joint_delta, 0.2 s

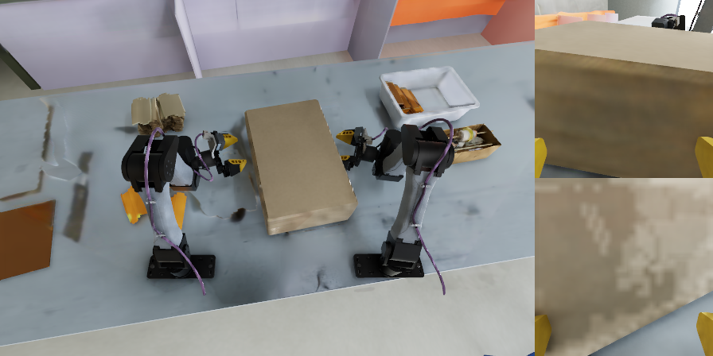R joints -8 132 49 70 -80 -11, 406 -199 61, 30 95 -4, 95 -30 -2, 92. L joints -1 117 35 74 69 3, 362 148 106, 34 -94 -5, -94 -34 7, 93. Camera -189 40 879, 50 1 -87, 0 -100 -1

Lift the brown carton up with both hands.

R494507498520479507501 L488464473529474498500
